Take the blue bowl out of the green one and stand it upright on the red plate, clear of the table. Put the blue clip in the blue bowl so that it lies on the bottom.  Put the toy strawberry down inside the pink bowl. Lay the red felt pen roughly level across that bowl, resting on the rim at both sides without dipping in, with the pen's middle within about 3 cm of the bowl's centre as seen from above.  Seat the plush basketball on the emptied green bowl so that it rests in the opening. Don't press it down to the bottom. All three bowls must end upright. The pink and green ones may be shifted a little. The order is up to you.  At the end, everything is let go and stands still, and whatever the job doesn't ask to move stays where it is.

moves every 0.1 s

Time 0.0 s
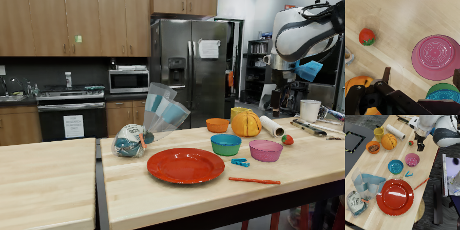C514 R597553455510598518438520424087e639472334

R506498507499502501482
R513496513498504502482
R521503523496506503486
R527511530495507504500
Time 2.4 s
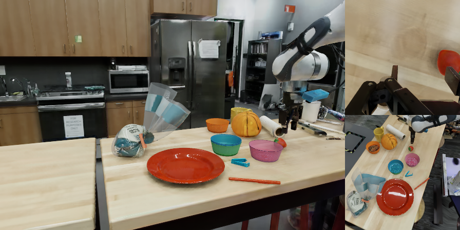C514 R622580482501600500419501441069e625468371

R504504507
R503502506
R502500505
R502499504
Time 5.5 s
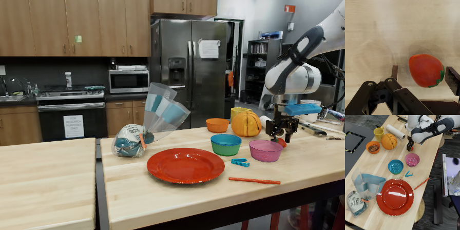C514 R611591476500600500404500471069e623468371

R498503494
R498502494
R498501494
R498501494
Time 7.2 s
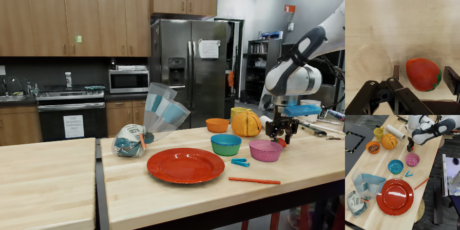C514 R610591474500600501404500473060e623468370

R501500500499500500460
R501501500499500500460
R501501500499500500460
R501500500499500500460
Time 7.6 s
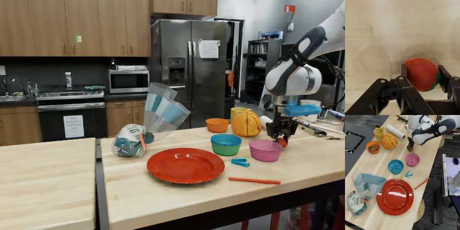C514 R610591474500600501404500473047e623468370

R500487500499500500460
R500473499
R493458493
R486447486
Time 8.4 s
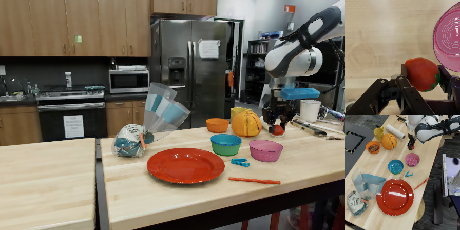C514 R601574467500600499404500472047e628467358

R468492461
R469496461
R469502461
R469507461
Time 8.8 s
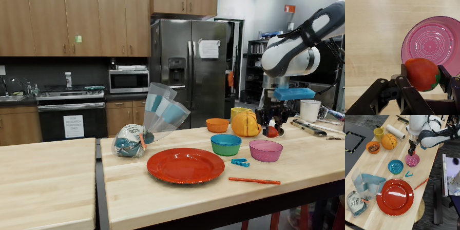C514 R591574457500600499404500472047e630467352

R478506470
R486516480
R493522490
R495525496
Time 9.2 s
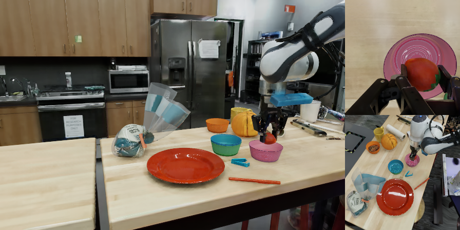C514 R587578450501600498404501472047e631468349

R496526499
R496524501
R496521503
R496518504
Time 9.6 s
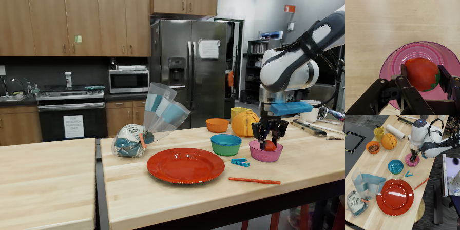C514 R587584449501600498404501472047e630467351

R496515505
R497514505
R497513505
R497513505
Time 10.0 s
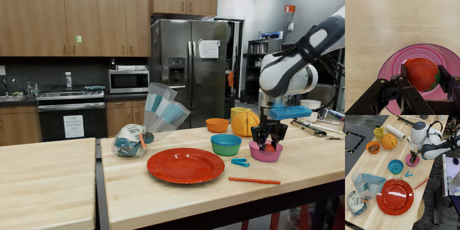C514 R587588449501600498404501472047e629467353

R497511505
R497508505
R497506505
R497504505
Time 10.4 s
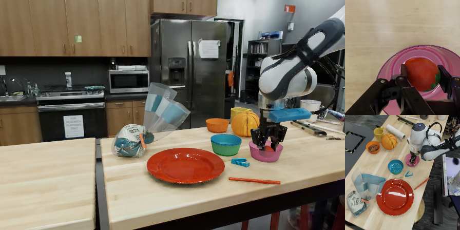C514 R587589449501600498404501472047e628467354

R497503504
R497503504
R497503504
R498503503
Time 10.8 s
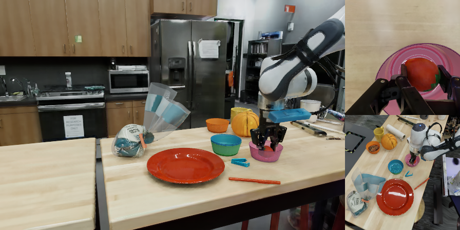C514 R586590450501600499404501472047e628467354

R499502502
hold
hold
hold
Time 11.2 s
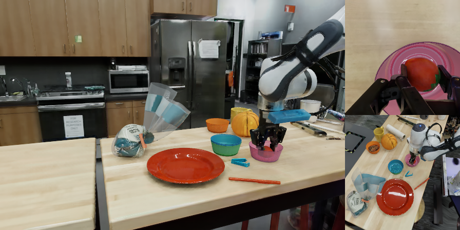C514 R586590450501600500404501472047e628467355

hold
hold
R499500500500500501514
R499500500500499500513
R499500499500499500513
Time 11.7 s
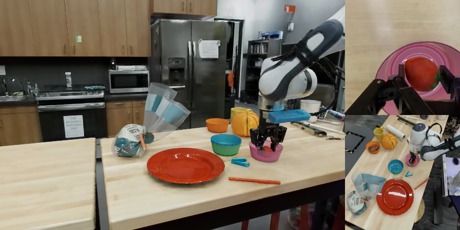C514 R586590450500600500404500473057e628467355

R499500499500499500507
hold
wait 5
R501485500500499500495
R501470500500499500495
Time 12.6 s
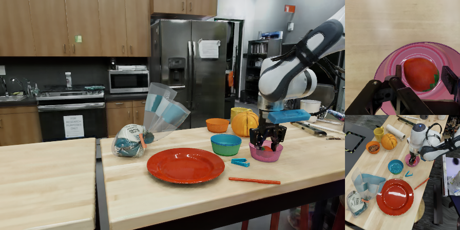C514 R586590450500600500404500473057e628467354

R496457506499498502495
R491449511497498504500
R483454520496497507500
R478463527495496507500
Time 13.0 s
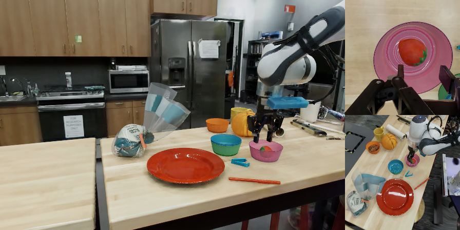C514 R582578454494600501405495471055e630467352

R475473532495496507500
R474483534494496506500
R474491534494496505500
R477496531494496504500
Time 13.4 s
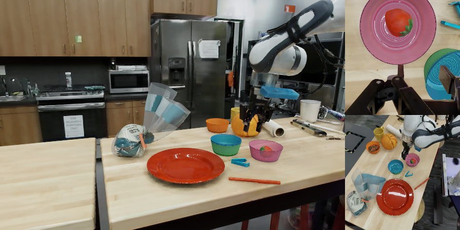C514 R575572463486599499406486468055e627467359

R481498526494496503500
R485498521495497502500
R489500515495497501500
R491502511496498501500
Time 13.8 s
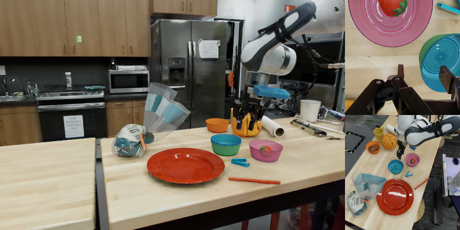C514 R570572469483598497408483466055e622467366

R492504507496498501500
R493504505496498501500
R494505505497498501500
R494504506497498501500
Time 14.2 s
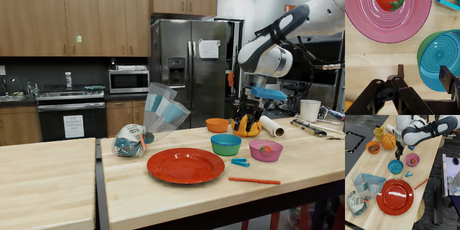C514 R568574470481598495408481465055e620468368

R494504506497498501500
R495502506
R497501505
R498500503
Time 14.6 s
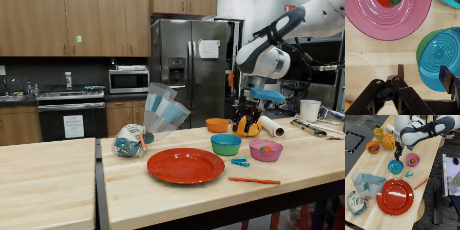C514 R567576471481598494409480465055e619468370

R499499502
R499498502
R499498502
R499498501
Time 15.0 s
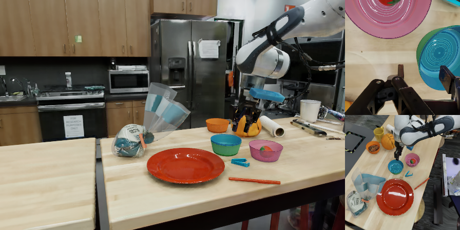C514 R567575472480598494409479464055e619468371

hold
hold
hold
hold
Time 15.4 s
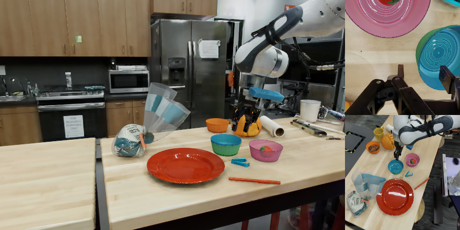C514 R567575472481598492409479464055e618468372

hold
hold
hold
R499504499500500500469
R499508498500500500469
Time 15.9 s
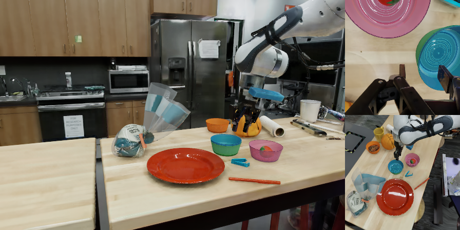C514 R567575472481598492409479464046e618468372

R498510497500500500472
R498512497501501500483
R498513497501501500493
R498513498
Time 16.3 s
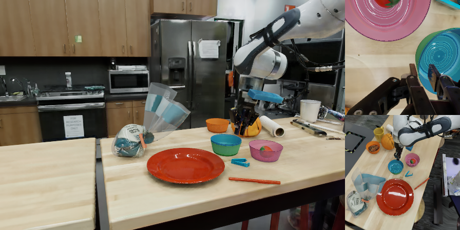C514 R566578471481598490409479465024e617469373

R498513499
R498510500
R498508500503501501500
R499505501503501501500
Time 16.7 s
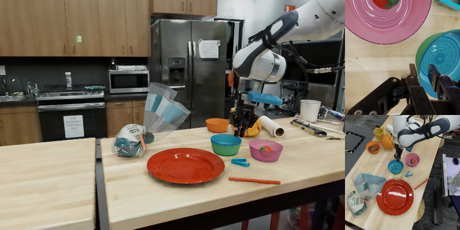C514 R566580470481598489409479465024e617469373

R499504501503500501500
R500504501503500501500
R500504501503501501500
R500503500
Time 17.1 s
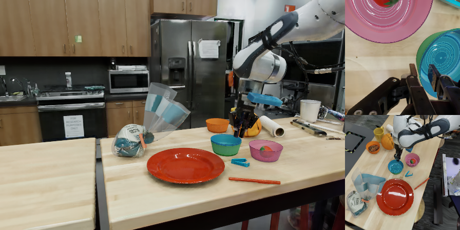C514 R566580471481598491409479465024e617469373

hold
hold
R499498498
R499497498
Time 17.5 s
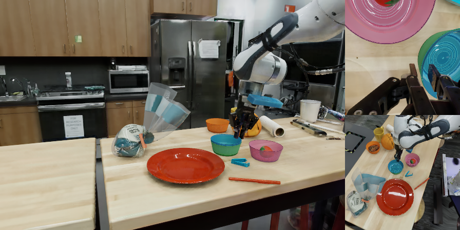C514 R566581471481598492409479465024e617469373

R499497498
R499498499
R500499499
hold
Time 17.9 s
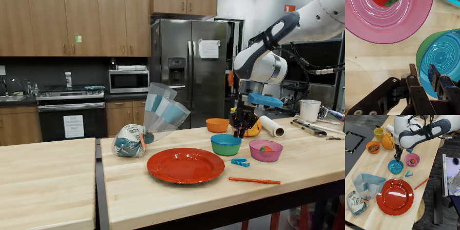C514 R566580471480598492409479465024e617469373

hold
hold
hold
R500500501500500499476
R500500501500500499476
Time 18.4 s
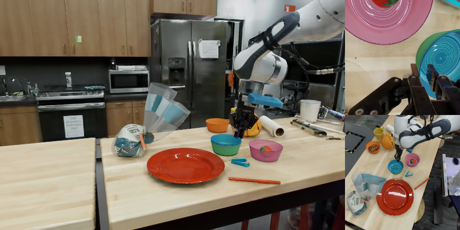C514 R566581471480598492409479465015e617469372

R501500501500500499480
R501500501500500499490
hold
hold
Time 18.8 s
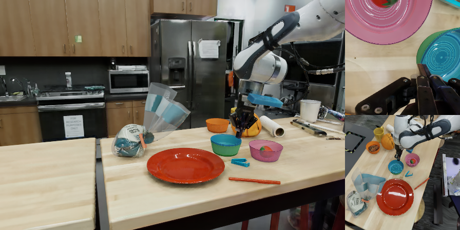C514 R565580470480598492409479465002e617469372

hold
hold
hold
hold
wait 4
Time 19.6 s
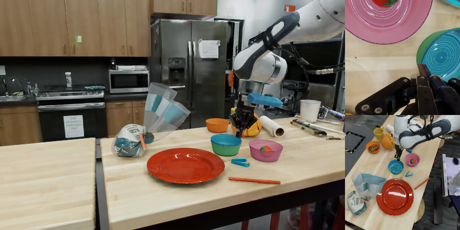C514 R566580471481598493409479465002e617469372

R501484501
R500468500
R496456496
R492448491499498501498
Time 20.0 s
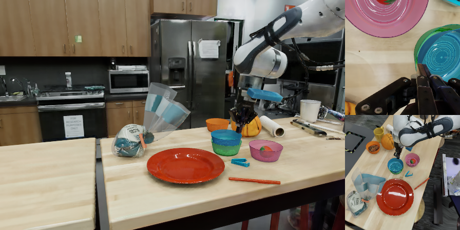C514 R566574472482598493409481464002e618468371

R482455480499496501498
R474466472499495501498
R468476467499495501498
R464485464498494500498
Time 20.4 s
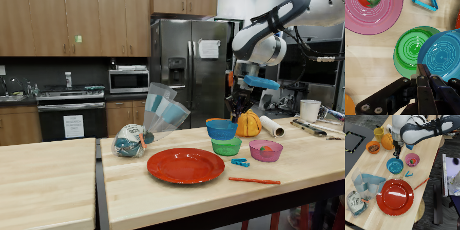C514 R558563467481598493410480460002e620467366

R462489462498494500498
R462492460498494500498
R472494468498495500498
R473495467498495501498
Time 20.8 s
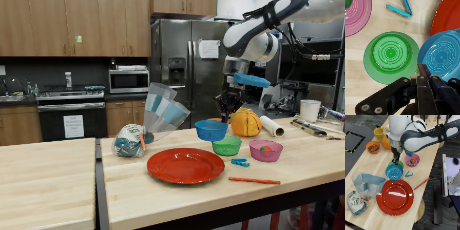C514 R547561458482598492413481456002e620467364

R473496466498495501498
R468496462498495501498
R473496466498496501498
R472500465498496501498
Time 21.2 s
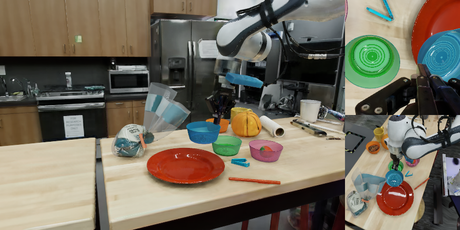C514 R539560451483598491415481452002e619467363

R471504464498495501498
R468508462498495501498
R473507468499496502498
R474517473499496503498
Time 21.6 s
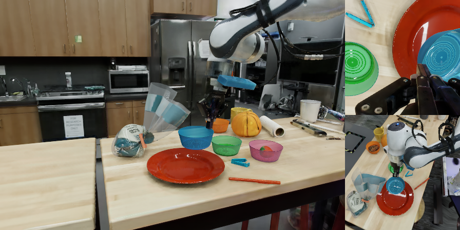C514 R531562442485598490417482447002e618467362

R476526478499496503498
R478531480499496503498
R480528483498497503498
R484526488498497503498
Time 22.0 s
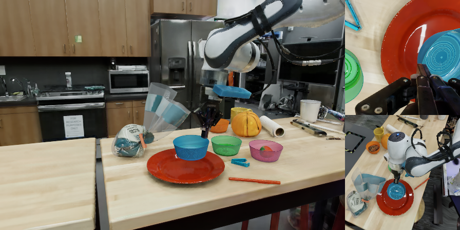C514 R527569438486598490419483444002e616467363

R488523492498498504498
R491521494498498504498
R492519494499498504498
R492517494499497504498
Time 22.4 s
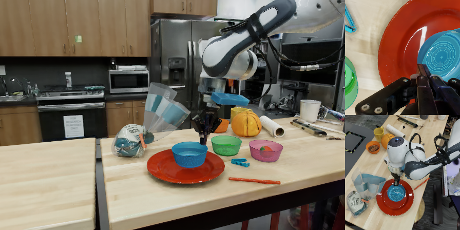C514 R526575437486598489419483444002e614468365

R492515494499497504498
R492513494499497504498
R492513494499497504498
R492513494498497504498
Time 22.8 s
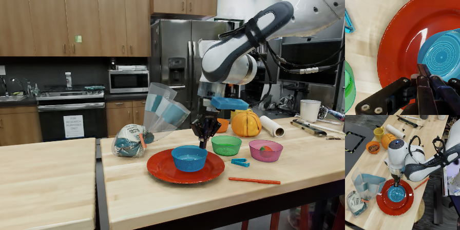C514 R525578437486598489419483444002e613468366

R493510494498498504498
R493507495499498504498
R493505496499498504498
R493503495499498504498
